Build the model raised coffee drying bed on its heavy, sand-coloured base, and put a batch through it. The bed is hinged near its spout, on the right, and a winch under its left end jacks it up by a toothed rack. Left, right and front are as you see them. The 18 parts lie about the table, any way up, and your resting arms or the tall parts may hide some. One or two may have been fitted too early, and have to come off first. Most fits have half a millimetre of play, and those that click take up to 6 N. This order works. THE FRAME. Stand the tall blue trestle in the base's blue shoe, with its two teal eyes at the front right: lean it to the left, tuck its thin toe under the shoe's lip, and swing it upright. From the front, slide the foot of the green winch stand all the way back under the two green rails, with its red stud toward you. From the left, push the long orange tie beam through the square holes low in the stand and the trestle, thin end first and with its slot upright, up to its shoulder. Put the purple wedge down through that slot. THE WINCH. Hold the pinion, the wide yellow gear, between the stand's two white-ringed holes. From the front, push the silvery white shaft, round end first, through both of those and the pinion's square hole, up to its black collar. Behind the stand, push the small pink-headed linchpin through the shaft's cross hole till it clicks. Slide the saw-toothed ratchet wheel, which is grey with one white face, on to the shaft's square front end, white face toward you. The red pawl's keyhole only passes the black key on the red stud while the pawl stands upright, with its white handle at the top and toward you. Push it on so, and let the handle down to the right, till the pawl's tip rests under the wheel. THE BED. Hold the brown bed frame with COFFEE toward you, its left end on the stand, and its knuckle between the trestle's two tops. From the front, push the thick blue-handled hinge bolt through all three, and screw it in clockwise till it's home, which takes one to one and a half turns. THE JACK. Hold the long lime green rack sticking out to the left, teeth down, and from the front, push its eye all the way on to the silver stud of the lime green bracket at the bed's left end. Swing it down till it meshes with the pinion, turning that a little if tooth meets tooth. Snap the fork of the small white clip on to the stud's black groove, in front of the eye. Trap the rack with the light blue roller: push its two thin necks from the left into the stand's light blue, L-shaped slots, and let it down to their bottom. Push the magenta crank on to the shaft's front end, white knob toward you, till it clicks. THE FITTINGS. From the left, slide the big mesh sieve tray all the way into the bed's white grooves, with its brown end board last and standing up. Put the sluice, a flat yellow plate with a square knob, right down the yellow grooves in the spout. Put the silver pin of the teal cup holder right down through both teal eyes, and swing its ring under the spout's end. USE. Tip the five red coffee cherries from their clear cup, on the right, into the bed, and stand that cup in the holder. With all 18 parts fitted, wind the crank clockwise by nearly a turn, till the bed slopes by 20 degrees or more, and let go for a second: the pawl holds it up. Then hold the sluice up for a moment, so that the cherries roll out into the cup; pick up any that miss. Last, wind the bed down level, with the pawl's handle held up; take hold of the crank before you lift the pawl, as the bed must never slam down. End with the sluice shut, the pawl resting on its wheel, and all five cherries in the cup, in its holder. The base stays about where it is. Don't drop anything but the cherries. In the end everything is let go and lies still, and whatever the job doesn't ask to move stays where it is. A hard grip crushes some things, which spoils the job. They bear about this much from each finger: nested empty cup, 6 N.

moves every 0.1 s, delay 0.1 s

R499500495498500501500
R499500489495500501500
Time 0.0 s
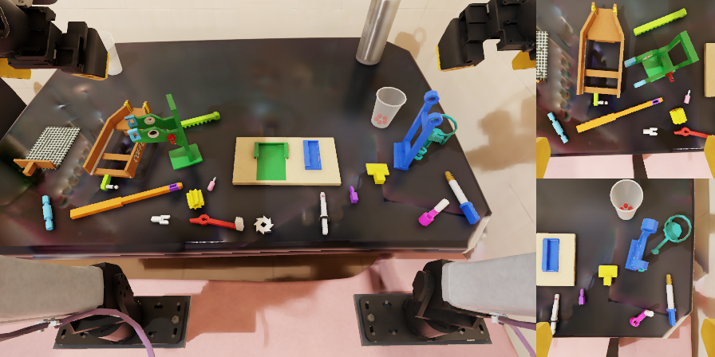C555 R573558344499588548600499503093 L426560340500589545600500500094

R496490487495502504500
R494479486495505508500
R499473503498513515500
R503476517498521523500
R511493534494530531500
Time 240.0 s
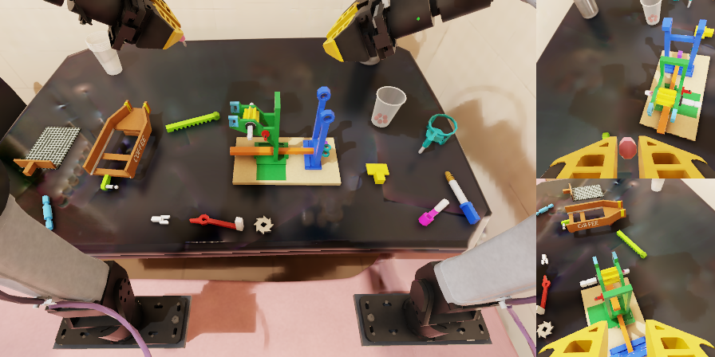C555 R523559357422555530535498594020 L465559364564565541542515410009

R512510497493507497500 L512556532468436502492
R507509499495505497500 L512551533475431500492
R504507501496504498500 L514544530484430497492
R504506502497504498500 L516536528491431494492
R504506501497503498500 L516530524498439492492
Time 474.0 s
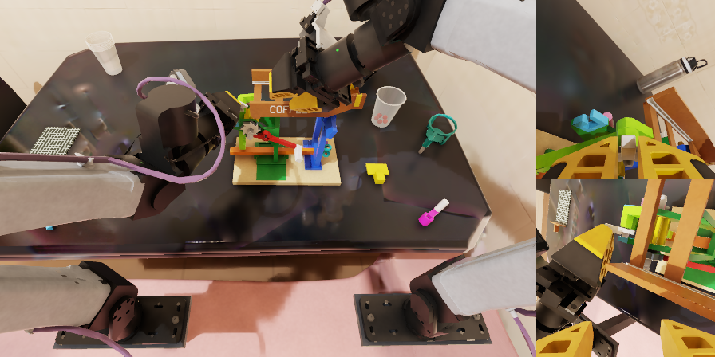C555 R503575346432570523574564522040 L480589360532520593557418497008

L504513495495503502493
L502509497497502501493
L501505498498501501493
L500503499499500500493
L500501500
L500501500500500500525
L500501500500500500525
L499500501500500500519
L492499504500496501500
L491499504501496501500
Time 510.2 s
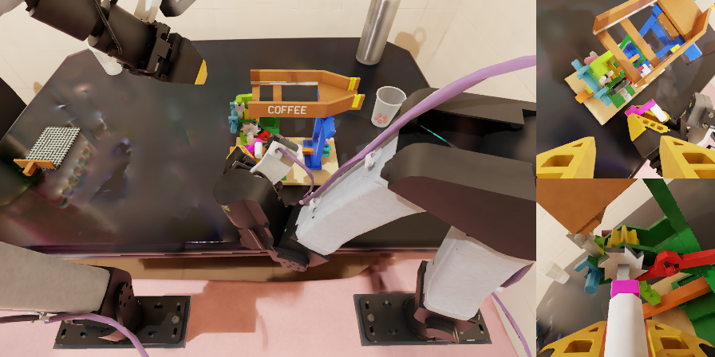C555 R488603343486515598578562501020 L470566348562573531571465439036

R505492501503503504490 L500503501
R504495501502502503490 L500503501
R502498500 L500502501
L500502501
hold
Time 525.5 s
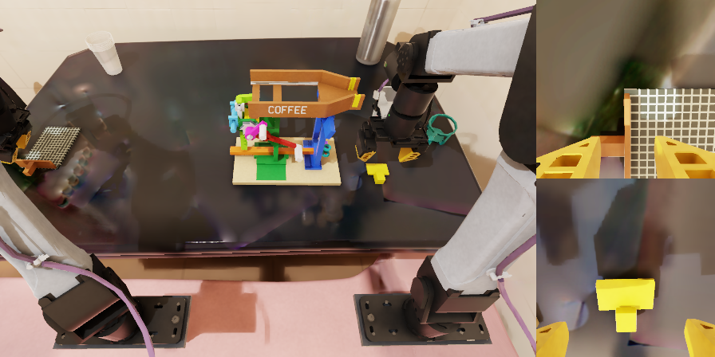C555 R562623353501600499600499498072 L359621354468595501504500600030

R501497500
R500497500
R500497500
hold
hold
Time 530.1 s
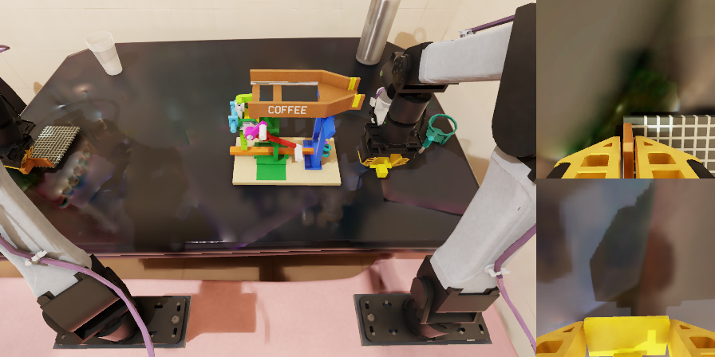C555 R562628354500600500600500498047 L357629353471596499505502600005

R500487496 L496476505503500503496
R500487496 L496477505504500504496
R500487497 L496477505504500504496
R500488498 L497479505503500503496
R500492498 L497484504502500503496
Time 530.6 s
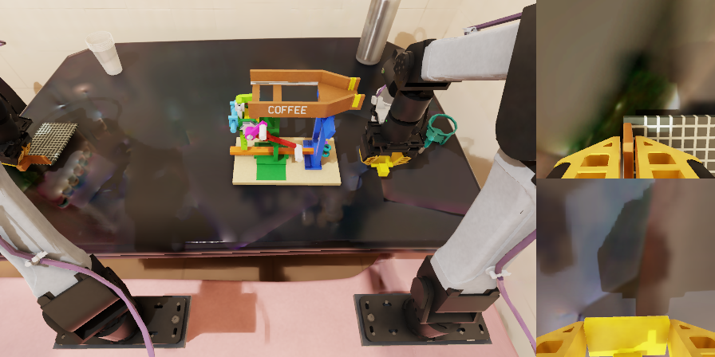C555 R562626353500600500600500498047 L356625354469595501505500600005

R500497499 L499493502
L501501498
L501504497
L501504497
L501504497
L501504497
L501504497
L501504497
L500503497
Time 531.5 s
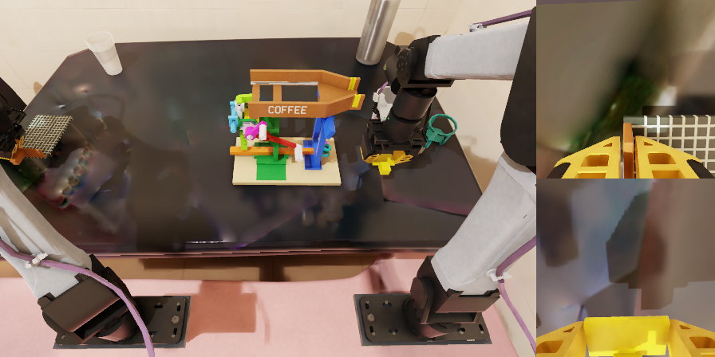C555 R562625353500600500600500498047 L355622354468595503505499600005

L500502498
hold
hold
hold
hold
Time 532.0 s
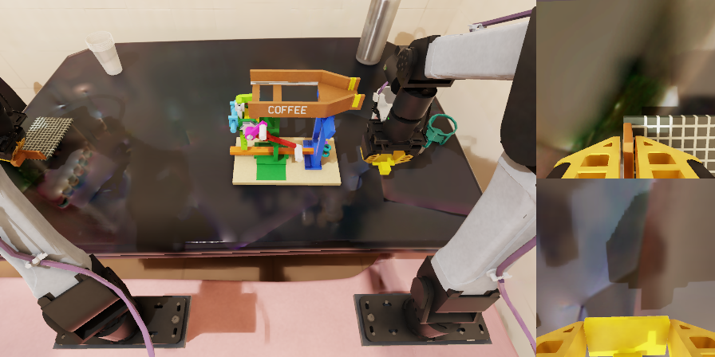C555 R562625353500600500600500498047 L356623354468595502505500600005

hold
R500498496498500500490 L502499497499500498496
R500495491496500500490 L505497494497500497496
R500483489494500500490 L507487499498502498496
R500472487493500500490 L508478505499505498496
R500455491495499500490 L515468516501511500496
R499444492497498501490 L522461527503517501496
R499432496501497502490 L539460536504524500496
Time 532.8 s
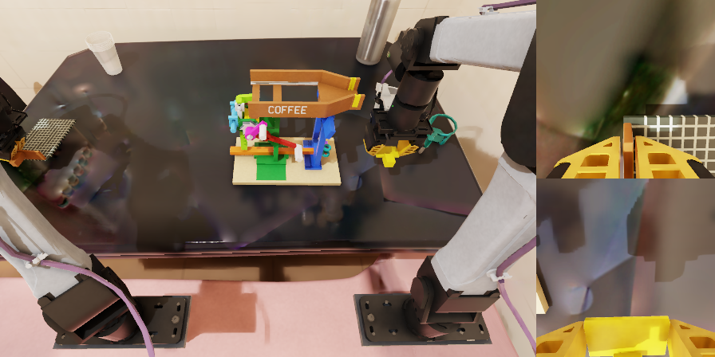C555 R562614354500600498600500498047 L359619354470595500511504599005

R500426499505495503490 L550461540503529499496
R501426502508495503490 L562462540503534498496
R503429505510494504490 L570462540503537497496
R502439504511494504490 L577461536504539496496
R501449504511493504490 L580461532504540496496
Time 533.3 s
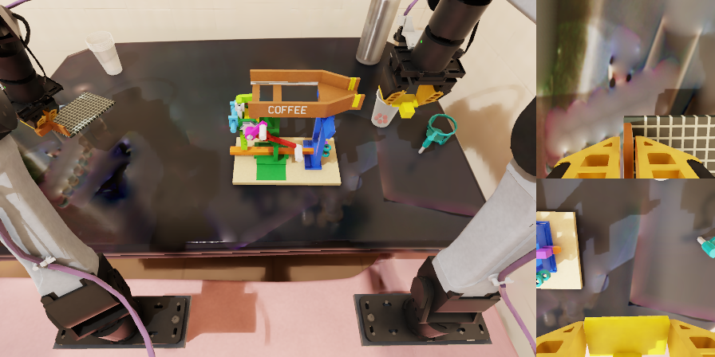C555 R562583361496599516600504503047 L382607368472595511550505586005

R495461502511491505490 L581461526504540496496
R491467503511489506490 L583462521503540496496
R486472503512486507490 L584463514503541496496
R482473505514483508490 L585462510504541496496
R476473508518479510490 L585462503504541496496
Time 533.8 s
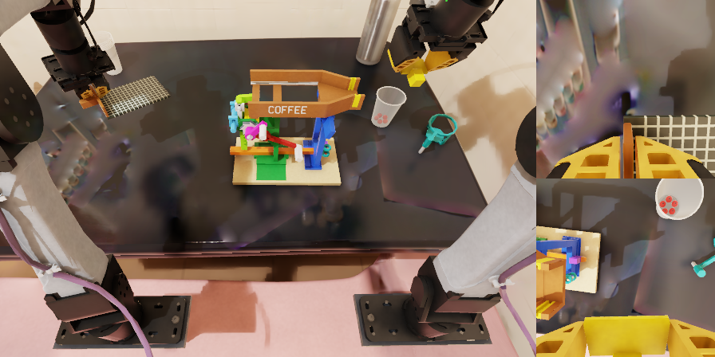C555 R558572363486595527598510516047 L414595374481595523586505551005

R470472512522475512490 L584462498505540496496
R460471515529468514490 L578465496506536496496
R452474515533463515490 L572468495507532496496
R443480509536457516490 L561478497506523496496
R437481505540452518490 L553487499506517495496
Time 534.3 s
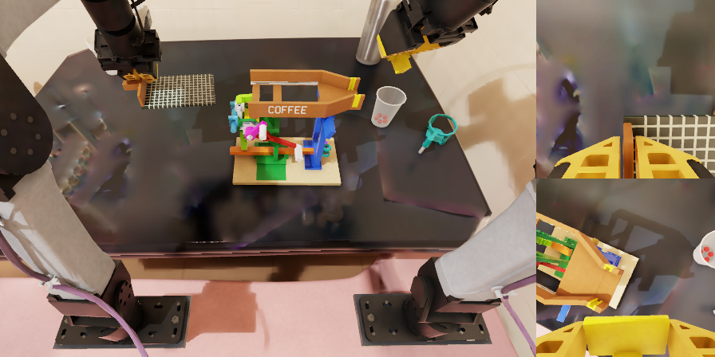C555 R546565363459582539584518551047 L442584372493594533599504510005

R437489495540453518490 L540498499503511495496
R441493486538455518490 L530505498501508495496
R452496482533463515490 L520504501501505495496
R461495482529469513490 L515500504502503495496
R473496487523478510490 L512496507504502495496
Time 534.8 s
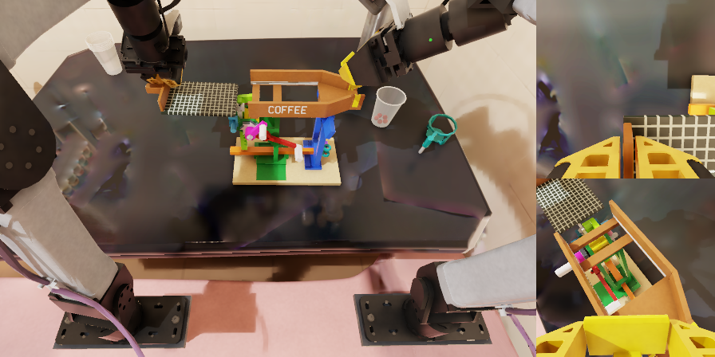C555 R528568354427560533548510587047 L450586369495595532600504501005

R481498489517485508490 L512496507504502495496
R487496495513490506490 L512496507504502495496
R490495499510493505490 L512496507504502495496
R492494501509495504490 L510496506503502495496
R494496501507496503490 L508497504502501496496
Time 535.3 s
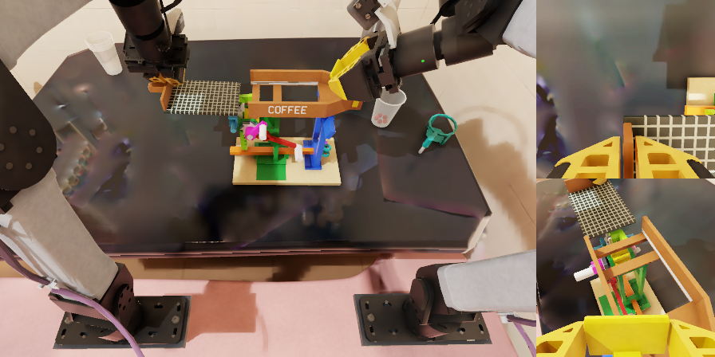C555 R524568352421553531539503592047 L452585370498594533600502500005

R494497500506496503490 L504498503501501497496
R494497500506496503490 L502498502
R495497500505497502490 L501498501
R497497501504498501490 L500498501
R499497501503499501490 L499498501
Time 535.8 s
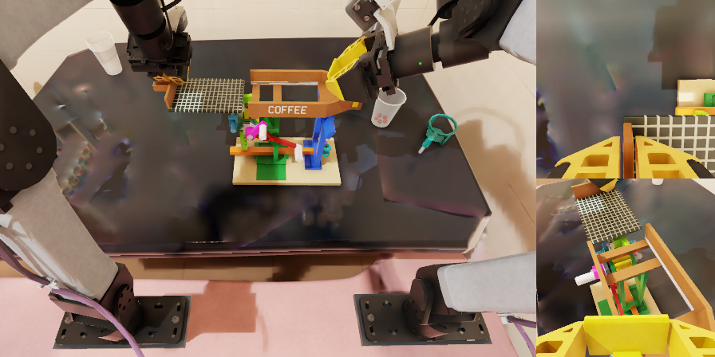C555 R523568352419550531536500593047 L453585371501594534600500499005

L499498501
L499498501
L499498501
L499498501
L499498501
hold
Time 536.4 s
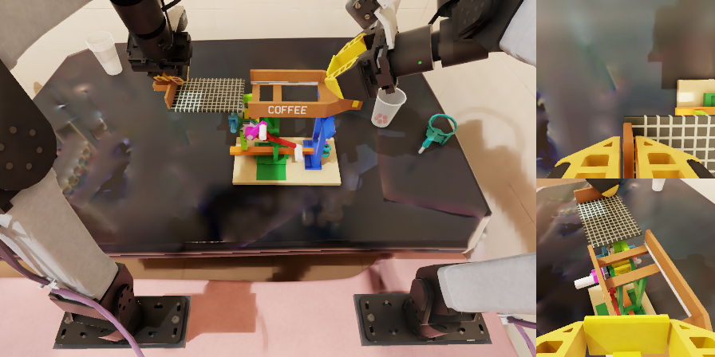C555 R523567352418548531535499594047 L453585371501594535600499499005

hold
L499501499
L499501499
L499501499
L499502499
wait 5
L501503497498499500496
L502504496497498500496
L504506497496498501496
L507507498496499500496
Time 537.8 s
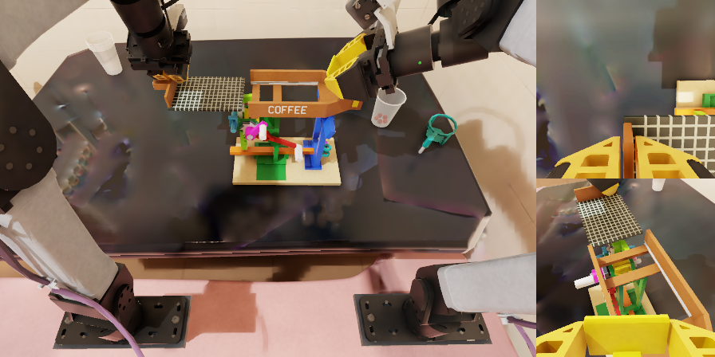C555 R523567352418548531535499594047 L453584370501594534600499499005

L507506499497499500496
L505508500497499501496
L503508500497498501496
L502508501497498501496
L502508501497499501496
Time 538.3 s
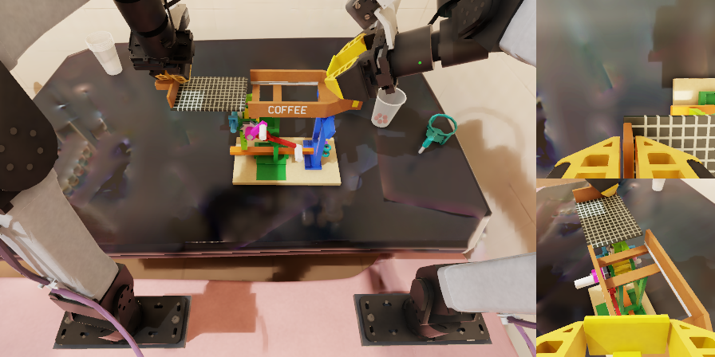C555 R523567352418548531535499594047 L455584370501594534600499499005

L502508501497499501496
L502508501497499501496
L501507500
L500504500
hold
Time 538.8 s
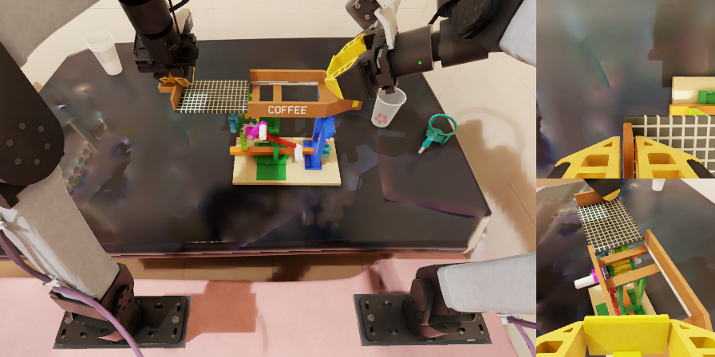C555 R523567352418548531535499594047 L456586370501595531600499500005

hold
hold
hold
hold
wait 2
L501501500
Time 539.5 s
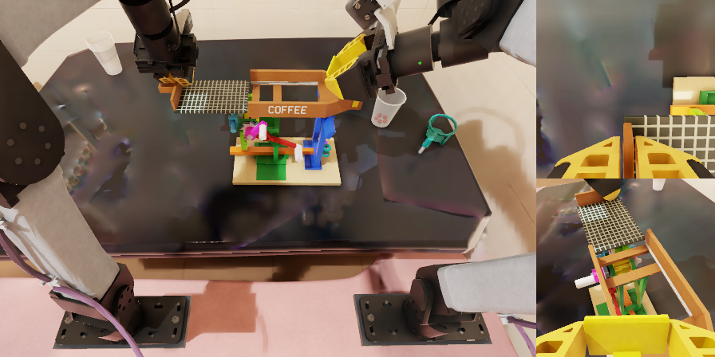C555 R523567352418549531535499594047 L455586370500595531600500500005

L502501500
L503501500
L503501500
L503501500
L503501500
L503501501
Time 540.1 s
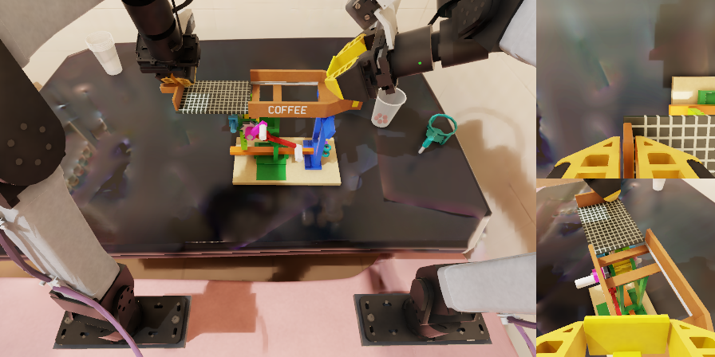C555 R523567352418549531535499594047 L457586370500595532600500500005

L504501501
L504501501
L504500501
L502500501
hold
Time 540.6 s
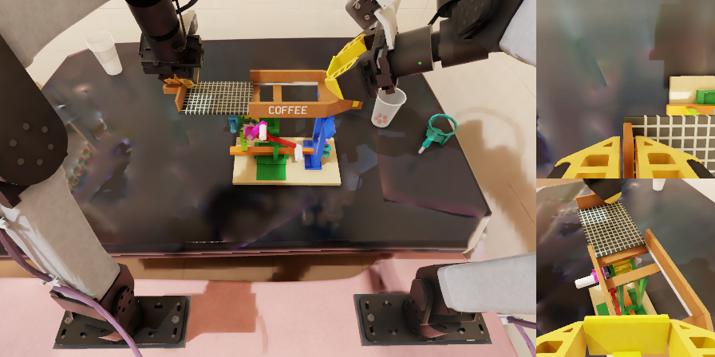C555 R523567352418549531535499594047 L458586370500595531600500500005

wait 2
L501500501
L502500500500499500496
L505500500
L507499499
L508499499
L507499498500498500496
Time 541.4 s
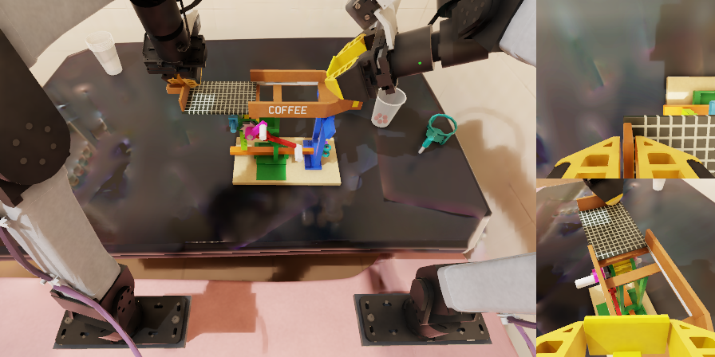C555 R523567352418549531535499594047 L460586370500595531600500500005

L508500498
L508500498
L506500499
L506499500
L506499500
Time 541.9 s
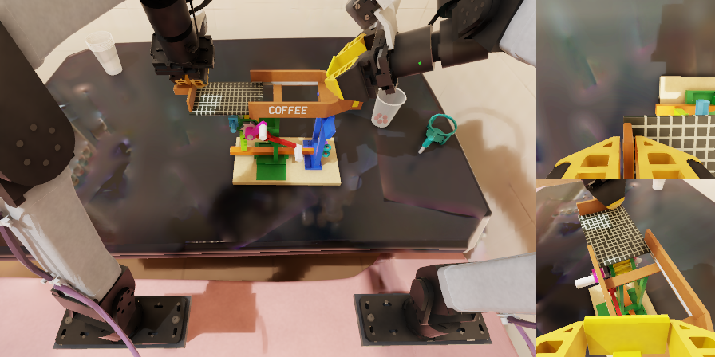C555 R523567352418549531535499594047 L463586370500595531600500502005

L508499500
L507500499
L507500499
L507500499
L509500500
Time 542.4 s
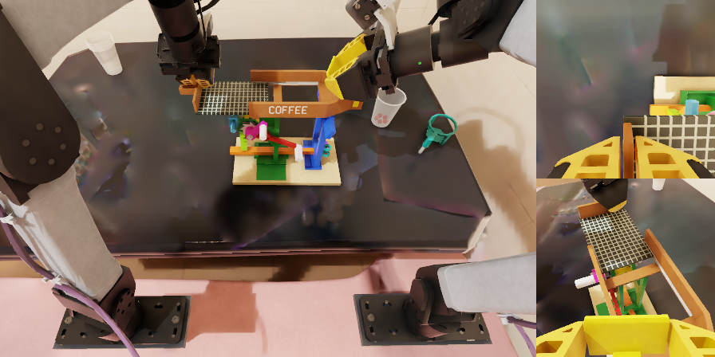C555 R523567352418549531535499594047 L466586370500595531600500502005

L508499500
L507499500
L507499499
L508500499
L507500499
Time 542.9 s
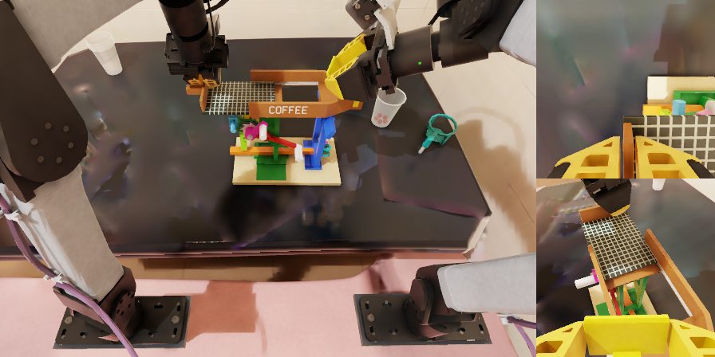C555 R523567352418549531535499594047 L469586370499595531600500502005

L507500499
L507500500
L509499500
L508499500
L507500499
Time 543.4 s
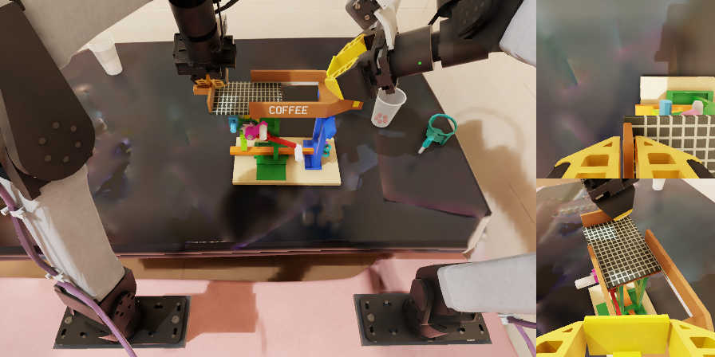C555 R523567352418549531535499594047 L472586370500595531600500501005

L507500499
L508500499
L507500499
L507500499
L507499499
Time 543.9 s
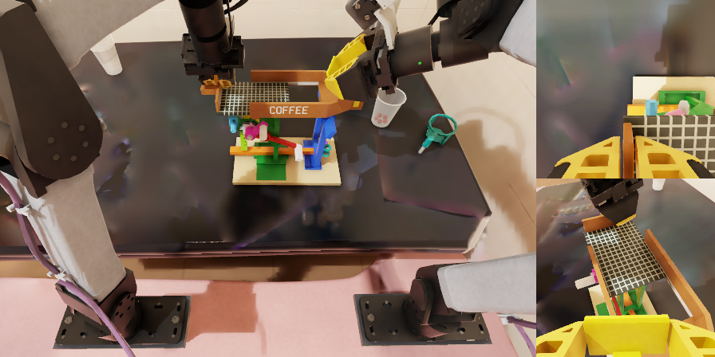C555 R523567352418549531535499594047 L475586370500595531600500502005

L508500499
L508500499
L509500499
L511501500
L514502500
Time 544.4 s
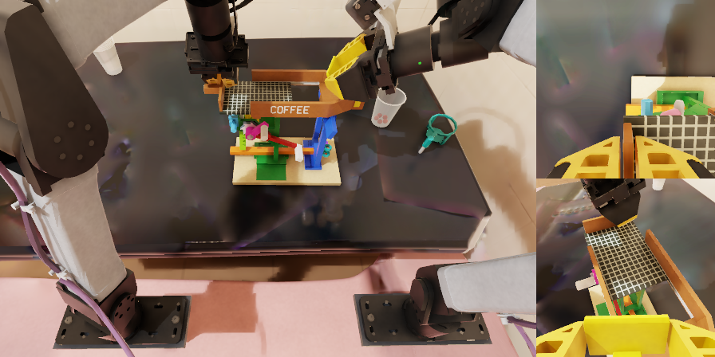C555 R523567352418549531535499594047 L476586370498595532600502502005

L514503500
L517504500
L520505500
L522505500499500497496
L523506500499500496496
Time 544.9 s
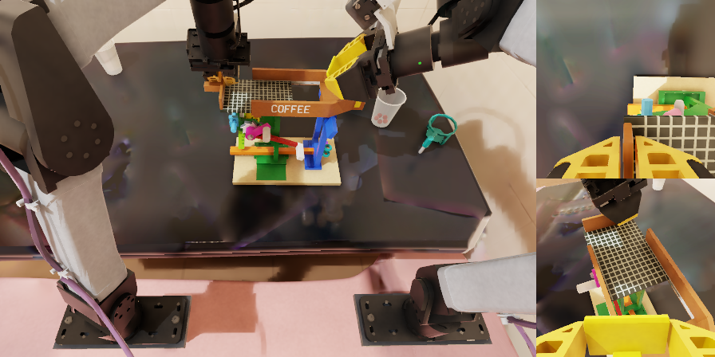C555 R523567352418549531535499594047 L477584370495595532600505503005

L525507500499500496496
L528509500499500495496
L530509500499500494496
L500500500500500500496
L500500500
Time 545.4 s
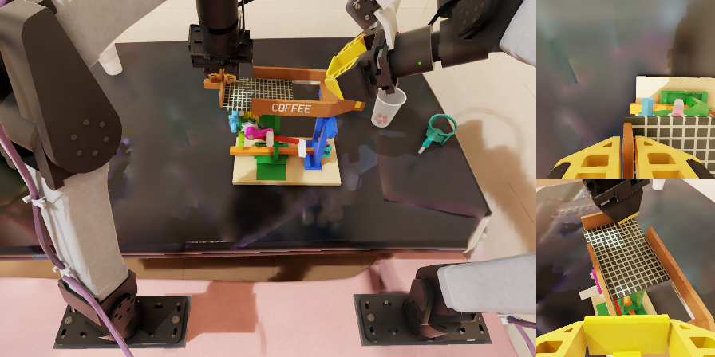C555 R523567352418549531535499594047 L477583370492595532600507503005

hold
L503501499
L504501500499502498496
L505501500499503497496
L505501500499503496496
L504500501499502497496
L507501501499502496496
L510501500499502496496
L510501500499502496496
L513501500500502496496
